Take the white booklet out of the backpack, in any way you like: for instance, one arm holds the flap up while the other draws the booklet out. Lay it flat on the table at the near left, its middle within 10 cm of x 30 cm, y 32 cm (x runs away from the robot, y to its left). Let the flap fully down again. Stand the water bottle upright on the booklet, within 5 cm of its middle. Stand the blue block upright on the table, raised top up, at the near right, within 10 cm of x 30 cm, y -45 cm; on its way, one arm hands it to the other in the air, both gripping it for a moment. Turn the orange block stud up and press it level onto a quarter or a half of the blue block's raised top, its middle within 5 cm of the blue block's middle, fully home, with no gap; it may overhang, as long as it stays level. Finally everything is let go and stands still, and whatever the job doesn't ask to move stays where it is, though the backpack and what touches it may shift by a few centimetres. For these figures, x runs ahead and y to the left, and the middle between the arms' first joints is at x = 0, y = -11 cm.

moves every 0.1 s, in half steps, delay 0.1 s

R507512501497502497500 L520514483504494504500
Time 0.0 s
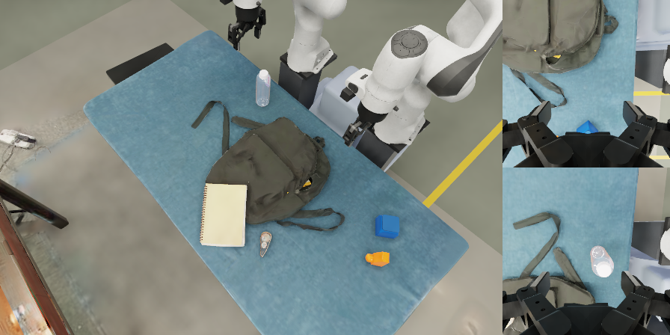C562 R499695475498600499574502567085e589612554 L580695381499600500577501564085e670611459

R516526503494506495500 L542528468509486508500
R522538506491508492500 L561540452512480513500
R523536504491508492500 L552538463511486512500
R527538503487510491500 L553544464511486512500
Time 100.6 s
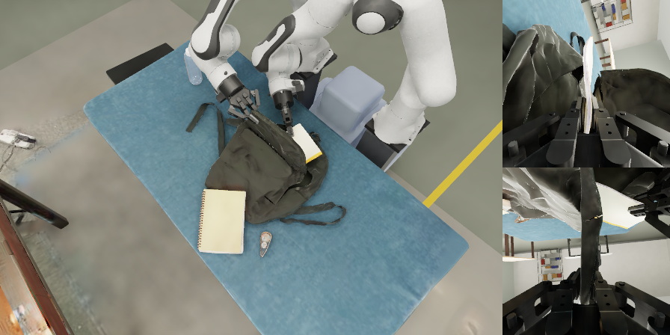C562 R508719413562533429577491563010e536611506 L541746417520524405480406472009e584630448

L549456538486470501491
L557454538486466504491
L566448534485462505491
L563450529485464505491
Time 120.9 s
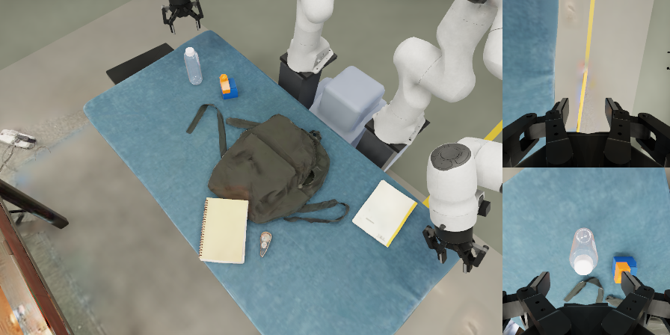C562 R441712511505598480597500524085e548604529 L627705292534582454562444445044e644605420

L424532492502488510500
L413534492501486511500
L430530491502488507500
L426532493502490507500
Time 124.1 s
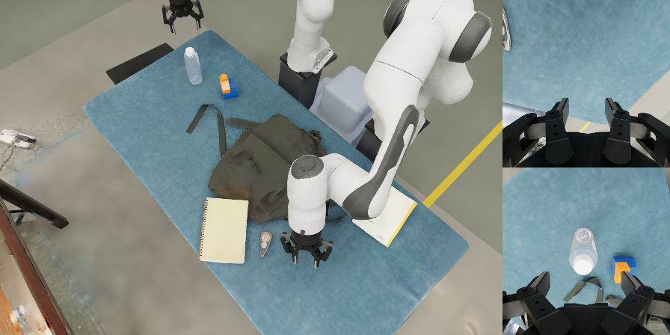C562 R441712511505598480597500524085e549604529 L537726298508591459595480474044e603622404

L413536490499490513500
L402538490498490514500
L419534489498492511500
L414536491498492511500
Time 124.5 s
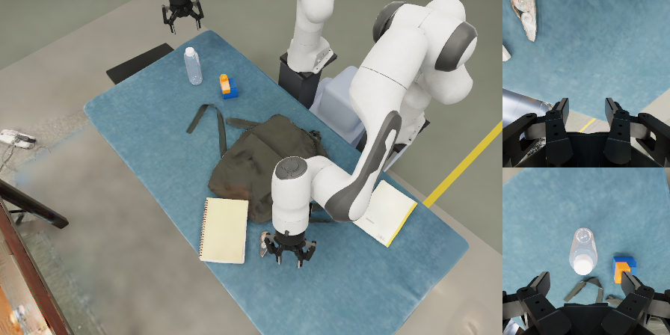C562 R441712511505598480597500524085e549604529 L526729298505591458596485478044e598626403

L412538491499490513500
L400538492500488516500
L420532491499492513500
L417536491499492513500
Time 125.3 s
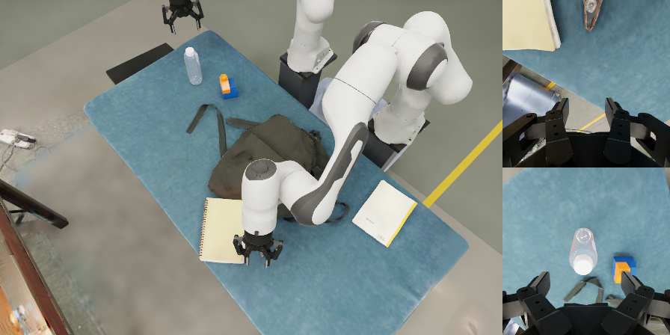C562 R441712511505598480597500524085e549604529 L505734299497590457599496486044e588637400

L420556496500492508500
L413562498500492508500
L430554497500494506500
L432564498
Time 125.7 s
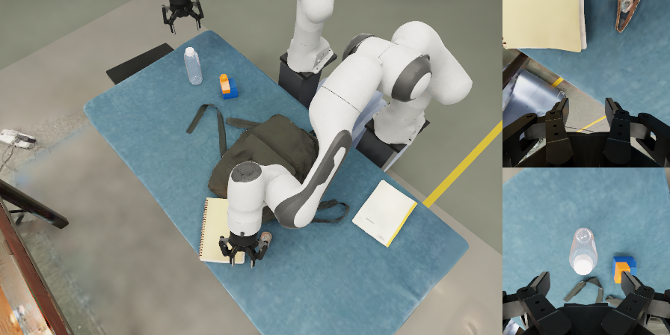C562 R441712511505598480597500524085e549604529 L493740300495590456599501490044e583646398

L435574498
L432584501
L445572499
L446576500
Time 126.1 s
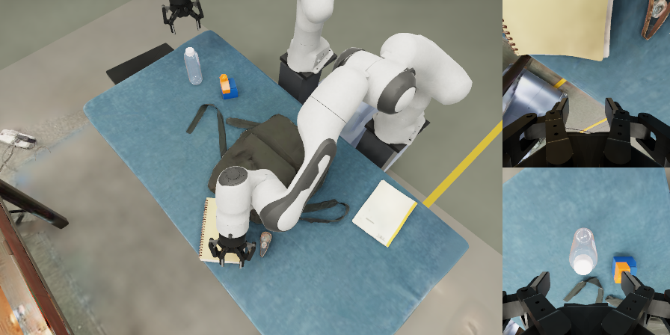C562 R441712511505598480597500524085e549604529 L487747300495590456600501490044e579655397

L451574502
L455572503
L458568502
L463560502
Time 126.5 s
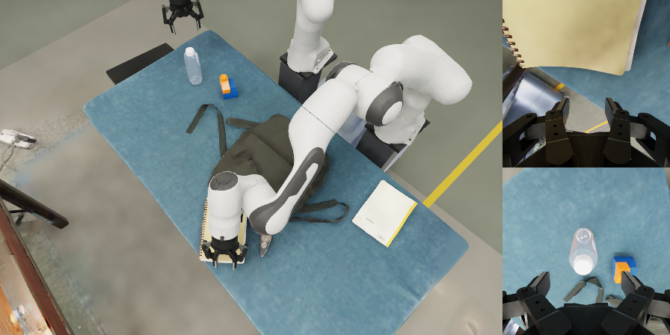C562 R441712511505598480597500524085e549604529 L481757301495590456600501491044e576666395

L472544499
L480540498
L486536498
L491536498
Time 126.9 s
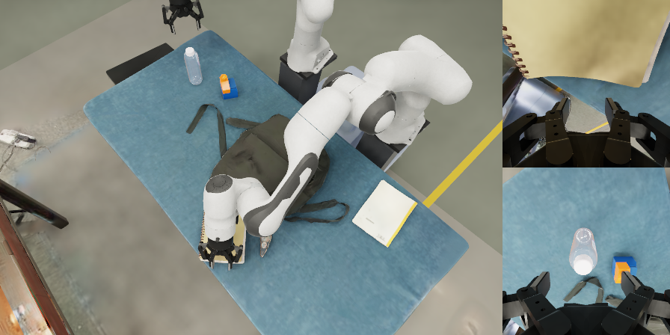C562 R441712511505598480597500524085e549604529 L478761301495589455600501491044e574673394

L493532499
L494532500
L493534502
L493536502
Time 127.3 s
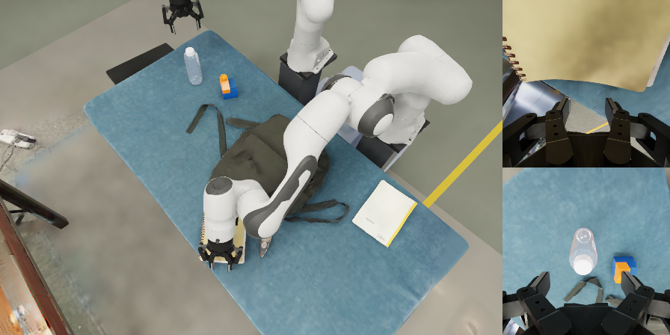C562 R441712511505598480597500524085e549604529 L478763301495589455600501491044e574675394

L493536502
L493532502
L493526502
L492520500
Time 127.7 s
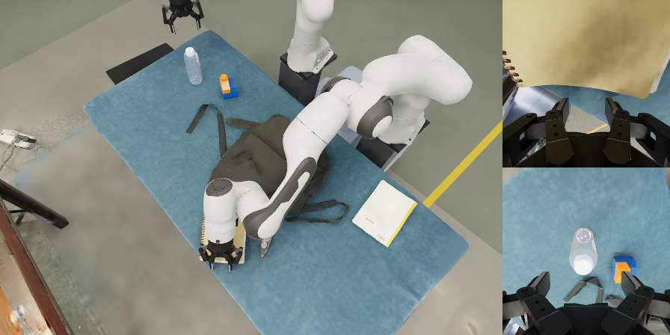C562 R441712511505598480597500524085e549604529 L478766301496589455600500491044e574676394

L492518500
L493518502
L493518502
L496518502
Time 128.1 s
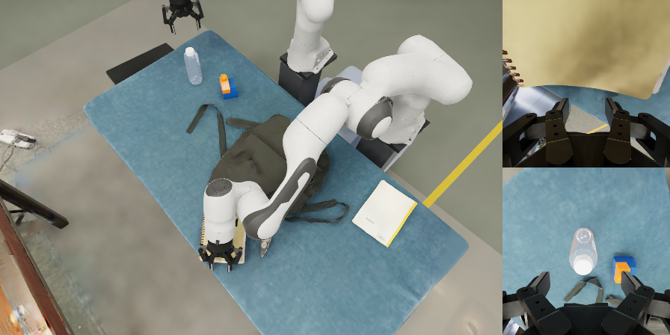C562 R441712511505598480597500524085e549604529 L478766301495589456600501491044e574677394

L497514500
L497506500
hold
hold
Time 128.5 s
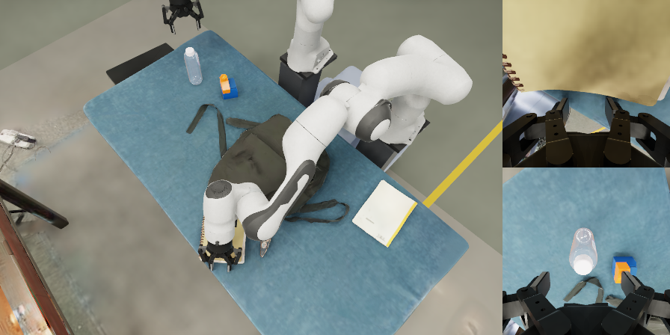C562 R441712511505598480597500524085e549604529 L477768301495590456600502492044e574679393

hold
hold
R500528492 L500504508
R498558485 L501504517
R498564482 L500506518
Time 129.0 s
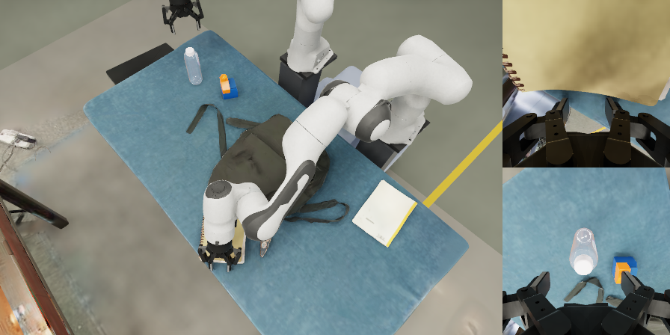C562 R441713510504598481597501524085e548604529 L477768301495590456600502492044e574680393

R499582477 L500506527
R497588476 L501506535
R496568480 L499506537
R496564480 L500506543
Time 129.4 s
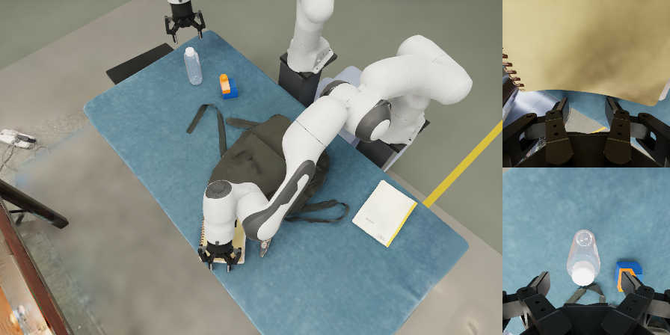C562 R441723508504598482597501525085e544605528 L477768301495590456600502492044e574680393

R496558480494502498500 L500506548
R496554480494504498500 L500506551
R498542482494502498500 L503506548
R496538483494502498500 L507506546
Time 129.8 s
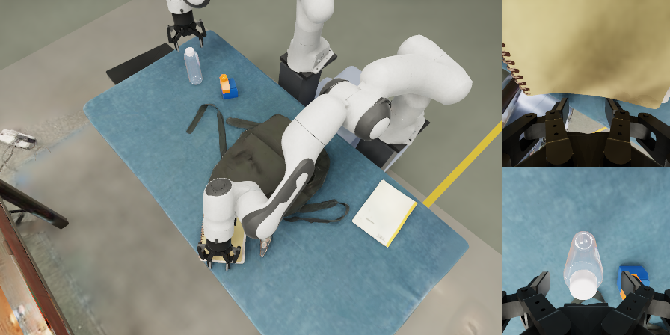C562 R441730507505598483597500524085e539606527 L476768303494589456599502490044e574679394

R496534483493502499500 L510506543
R498532485494502500500 L512506540
R498532485494502500500 L512506540
R499532486494502500500 L512506540
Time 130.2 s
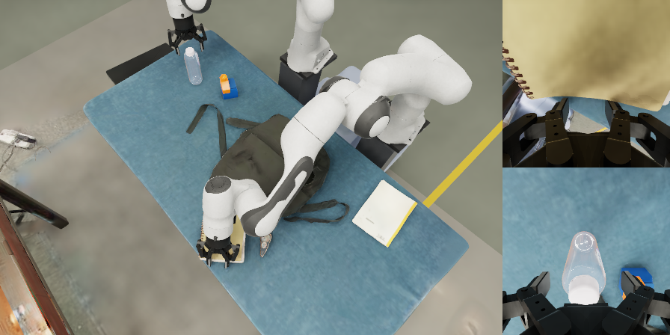C562 R441734506504598483597500524085e537607527 L475768304493589456599502489044e573677395

R498530485493502499500 L512506540
R498530487494502498500 L512506540501494499500
R498526487494502498500 L512506540503494500500
R495522488 L514506539503494500500
